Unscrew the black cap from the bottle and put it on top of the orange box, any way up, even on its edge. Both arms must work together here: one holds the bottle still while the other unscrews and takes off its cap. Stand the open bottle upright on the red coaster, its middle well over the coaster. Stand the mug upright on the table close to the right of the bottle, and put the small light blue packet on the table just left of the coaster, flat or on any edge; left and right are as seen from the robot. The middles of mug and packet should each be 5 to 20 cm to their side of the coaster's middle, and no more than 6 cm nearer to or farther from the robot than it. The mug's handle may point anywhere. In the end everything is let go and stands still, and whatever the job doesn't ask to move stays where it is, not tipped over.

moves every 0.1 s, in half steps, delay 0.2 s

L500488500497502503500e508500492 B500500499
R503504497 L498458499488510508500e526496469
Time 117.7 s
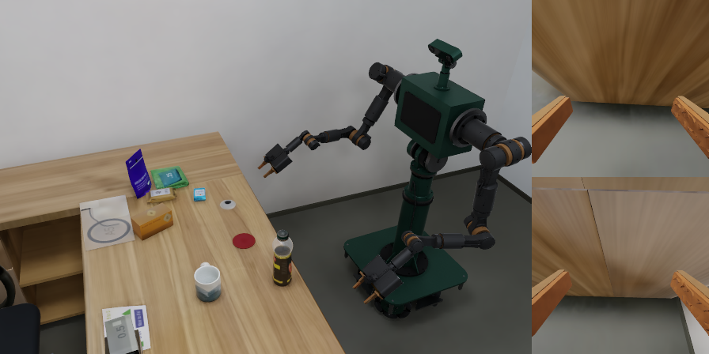C535 R494840754425560472464499593072e616816809 L591857567427562471461498592072e719820609 E500528

R502504496 L499422513479520515500e551490439
R502502496 L506396544472532521500e572480415
L517386589472544525500e585466399
L537388636481554525500e587448389
L564398676490562520500e582432385
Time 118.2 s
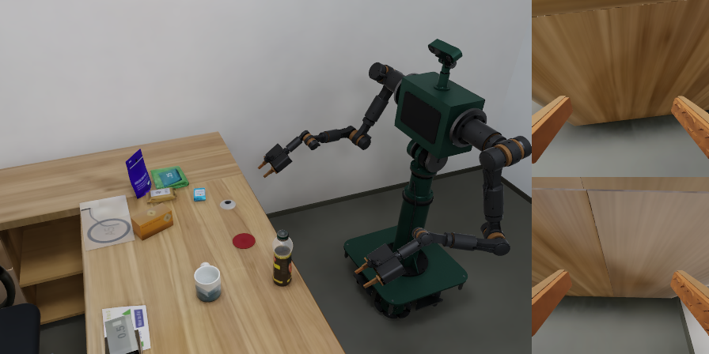C535 R494840754425560472464499593072e616816809 L591833578412542481483510598072e731815594 E500528

L592408696498564514500e572420387
L615420692509562510500e558414396
L625430670516558504500e544414410
L619442638517548496500e526422426
L592452596515534495500e512440444
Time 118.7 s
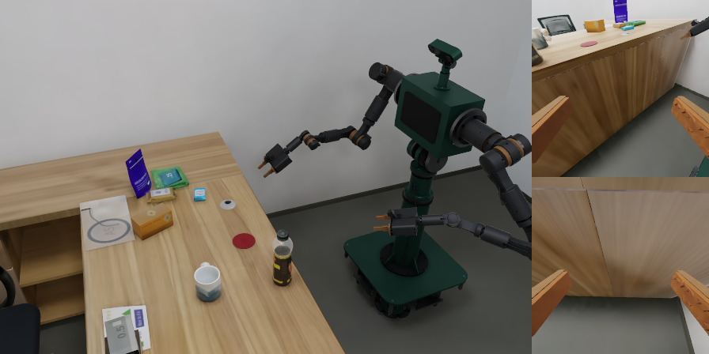C535 R494840754425560472464499593072e616816809 L617806628411527536539507592072e748798568 E500528

L554472553510520497500e504464469
L519492517503506499500e502488490
hold
hold
hold
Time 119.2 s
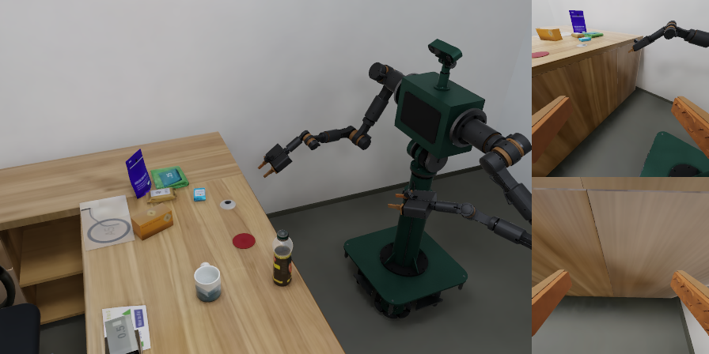C535 R494840754425560472464499593072e615816809 L630799642418525552554498584072e751787558 E500528

hold
R498500499e497500501
R497498503495504496500e491496501
R493498506491510490500e482494501
R489496506491514485500e471488501
R487492510488518482500e465486501
R486490514484522481500e461482501
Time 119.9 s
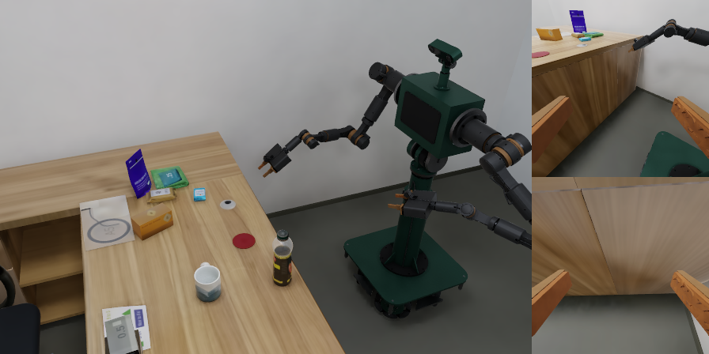C535 R494841755428564473471507595072e612814809 L630799642418525552554499584072e751787558 E500528

R487488516481526477500e455478503
R488484519483530473500e448474505
R488480523483532473500e444468505
R490472524481536473500e444466505
R495470528482538469500e442460504
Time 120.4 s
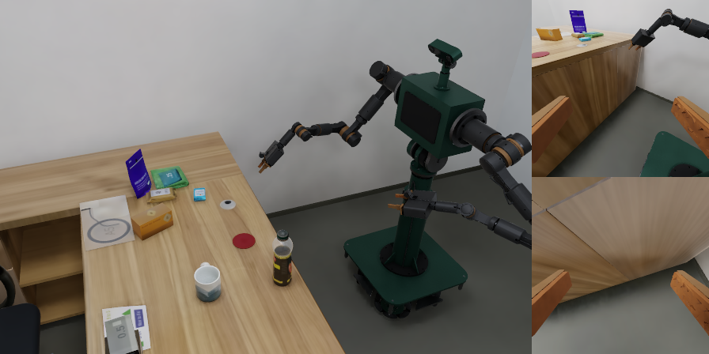C535 R491838759439576479501528596072e600808810 L630799642418525552554499584072e751787558 E500528

R498464532484542470500e441456506
R503458536486544471500e443454507
R506454537488544471500e445452508
R510450539490546472500e448448511
R518446540492546471500e451448510
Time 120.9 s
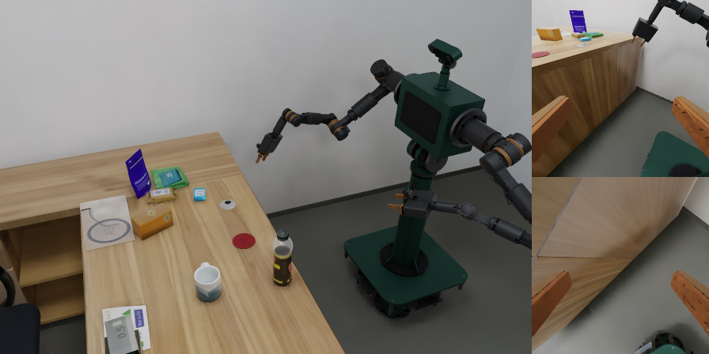C535 R493829768458590488549534580072e585796812 L630799642418525552554499584072e751787558 E500528

R519442543494546474500e455448510
R521440543497546477500e461448512
R524440542498542478500e462448513
R525440539500540478500e467450512
R527442539501538481500e471454512
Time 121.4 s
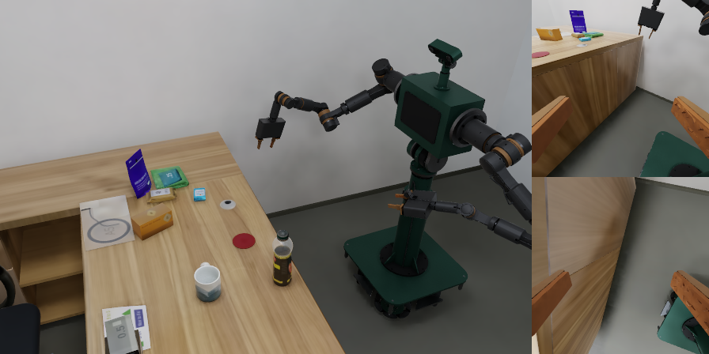C535 R500815779480598497585519549072e573783815 L630799642418525552554499584072e751787558 E500528

R526446537502534484500e476458512
R523450533503530486500e481462509
R519456527505524489500e484468508
R516466524504520491500e488474508
R512476518502514494500e493482506
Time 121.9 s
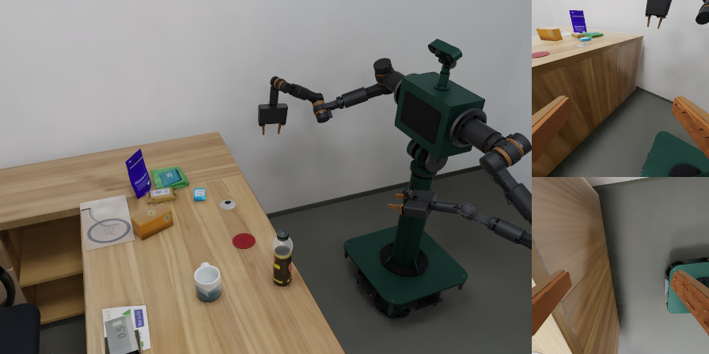C535 R507801789496600504598503520072e567773817 L630799642418525552554499584072e751787558 E500528

R505486509501506498500e497492503
R501494503e497496501
hold
hold
hold
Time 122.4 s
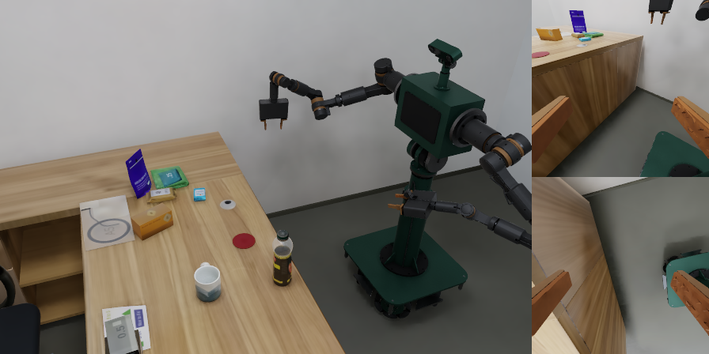C535 R509798791499600505599500514072e565769818 L630799642418525552554499584072e751787558 E500528

hold
B504502500
B509504500
B513507500
B516509500
B518510500
B518510500
B518510500
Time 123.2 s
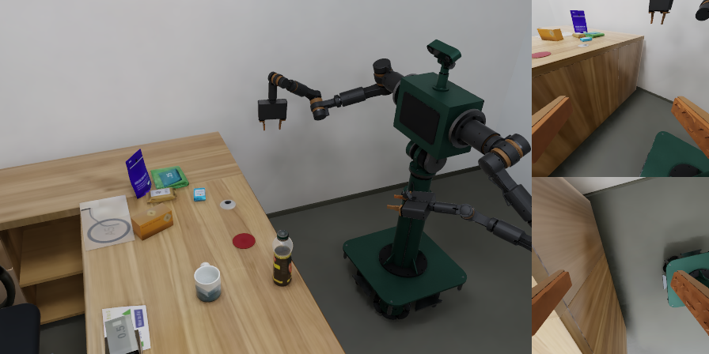C535 R507798789499600505599500514072e563769816 L627799639418525552554499584072e749787556 E500528

B518510500
B517510500
B517510500
B517510500
B518510500
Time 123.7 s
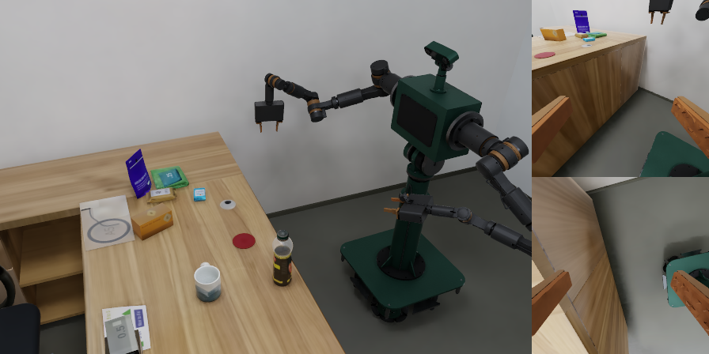C535 R503798784499600505599500514072e559769811 L624799634418525552554499584072e745787551 E500528

B518509500
B518509500
B518510500
B517510500
B517510500
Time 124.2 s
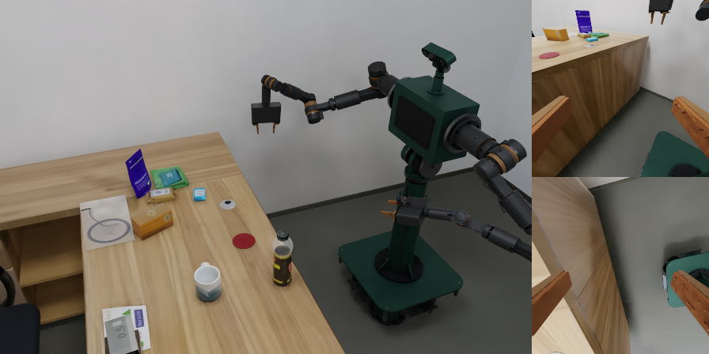C535 R499798779499600505599500514072e556769806 L620799630418525552554499584072e741787546 E500528

B517510500
B518510500
B518510500
B518510500
B518510500
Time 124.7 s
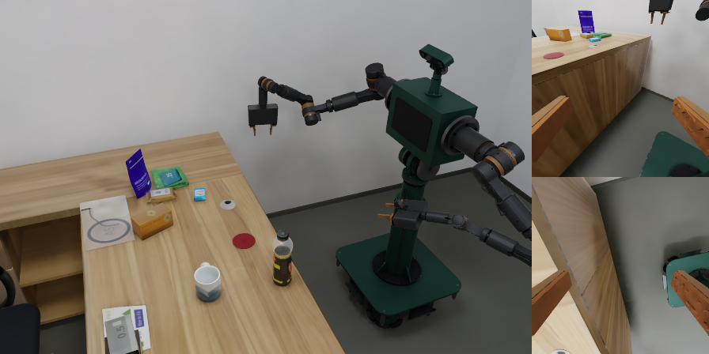C535 R495798774499600505599500514072e552769802 L616799625418525552554499584072e737787541 E500528

B517510500
B517510500
B517510500
B518509500
B518509500
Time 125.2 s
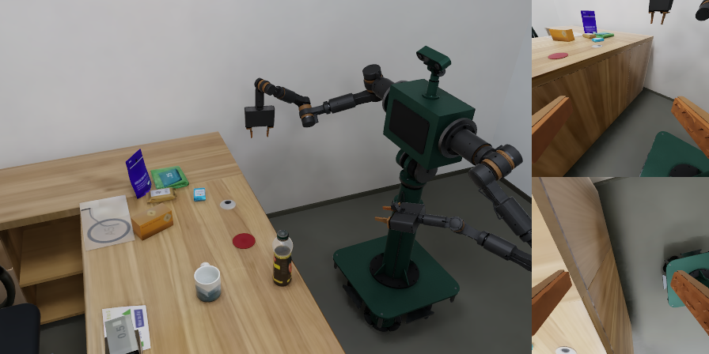C535 R491798770499600505599500514072e548769797 L612799620418525552554499584072e733787537 E500528

B518509500
B518510500
B517510500
B517510500
B517510500
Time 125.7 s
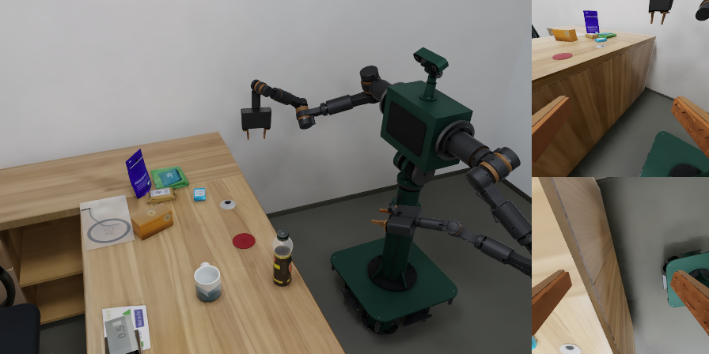C535 R487798765499600505599500514072e544769792 L608799616418525552554499584072e729787532 E500528

B517510500
B518510500
B518510500
B518510500
B518510500
